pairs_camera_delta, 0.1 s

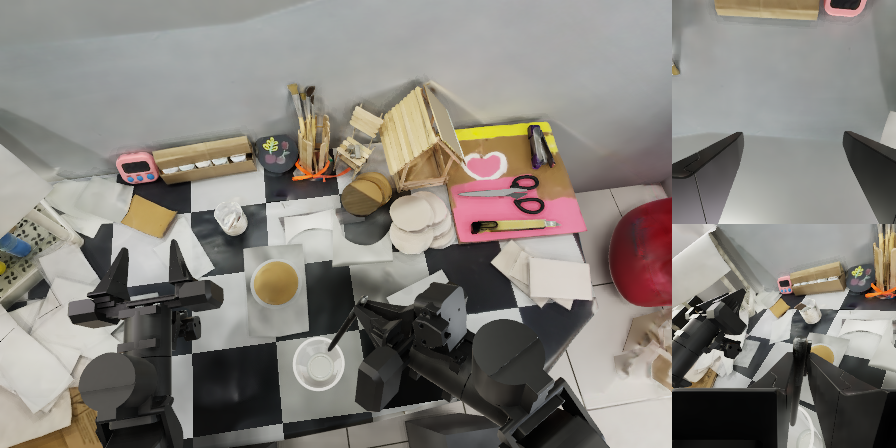R 36 107 528, -75 -37 55, 66 -36 66, 7. L -259 39 596, -14 -92 37, -99 16 3, 66. Camera 750, 0 -37 -93

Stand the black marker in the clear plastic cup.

R: position x=+0 y=+2 z=+2 grip=-7 | L: position x=+0 y=+0 z=+0 rotation rx=+0.0 ry=+0.0 rz=+0.1 grip=+2
